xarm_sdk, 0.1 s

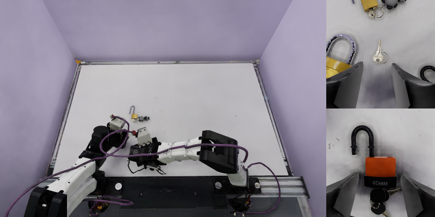R 143 94 19, 54 20 -82, 37 -93 1, 69. L 239 217 47, 76 -37 -54, -44 -90 0, 44. Camera -156 7 953, 51 1 -86, 0 -100 -2
right.set_servo_cartesian([143.4, 94.2, 18.5, 179.3, -35.4, 21.9])
right.set_gripper_position(660)
left.set_servo_cartesian([238.5, 217.2, 46.6, 179.8, -57.5, -26.0])
left.set_gripper_position(426)

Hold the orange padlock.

right.set_servo_cartesian([142.9, 94.4, 19.6, 179.4, -35.2, 21.8])
right.set_gripper_position(667)
left.set_servo_cartesian([238.5, 217.2, 46.6, 179.8, -57.4, -26.0])
left.set_gripper_position(427)
